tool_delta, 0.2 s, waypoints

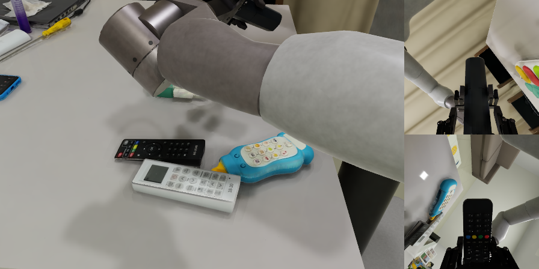R 82 241 618, 34 33 -88, 56 -82 -9, 40. L 56 223 588, 42 19 89, -56 82 9, 57. Camera 417, 0 64 77, 100 -1 0

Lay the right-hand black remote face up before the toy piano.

R506497498505504498460 L508502480499500500501
